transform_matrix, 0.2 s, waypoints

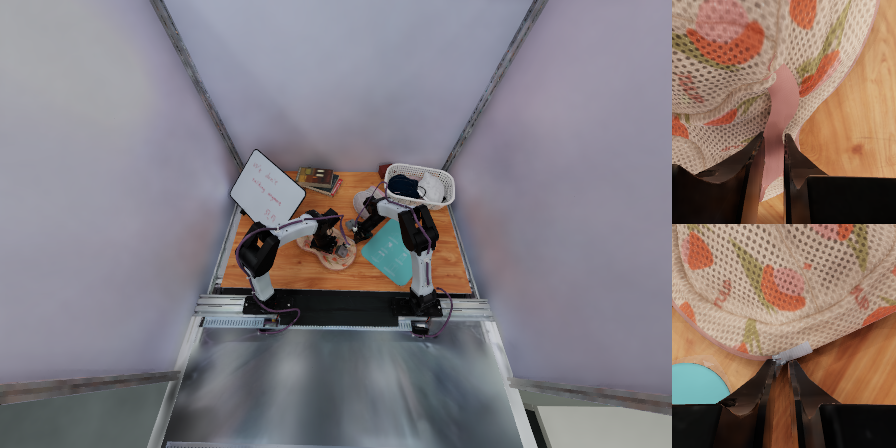R 301 -65 26, -36 66 -66, 88 47 -1, 10. L 242 100 57, -7 -14 -99, -91 41 1, 10. Camera -172 14 967, 51 2 -86, 2 -100 -1
right matrix: -0.307 0.883 -0.356 0.301 0.586 0.470 0.660 -0.065 0.750 -0.006 -0.662 0.026; gripper: 0.010
left matrix: -0.403 -0.913 -0.070 0.242 -0.901 0.409 -0.144 0.100 0.160 0.005 -0.987 0.057; gripper: 0.010

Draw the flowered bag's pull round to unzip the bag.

right matrix: -0.292 0.865 -0.408 0.291 0.524 0.501 0.689 -0.073 0.800 -0.012 -0.599 0.026; gripper: 0.000
left matrix: -0.222 -0.972 -0.077 0.237 -0.963 0.231 -0.140 0.103 0.154 0.043 -0.987 0.043; gripper: 0.000
